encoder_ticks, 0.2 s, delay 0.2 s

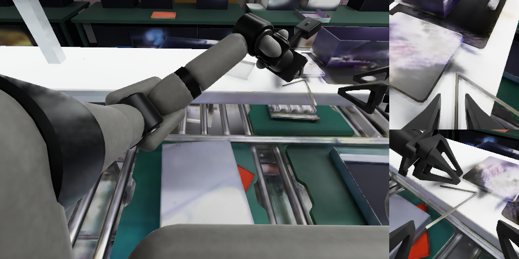R joints 20 45 63 -139 50 53 -60, 464 -314 418, 72 61 -32, 65 -76 0, 89. L joints -47 -2 -41 -91 36 56 -10, 569 -227 390, 37 -74 -56, -90 -45 -1, 26. Torso joints 699. Base. Camera 64 62 666, 70 0 -71, 1 -100 1
2276,2561,2767,463,2614,2651,1366,89,1511,2020,1585,1013,2459,2688,1939,26,699,0,0,2048

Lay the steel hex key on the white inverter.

2276,2561,2767,463,2614,2651,1366,89,1528,2015,1566,1034,2438,2651,1927,26,699,0,0,2048
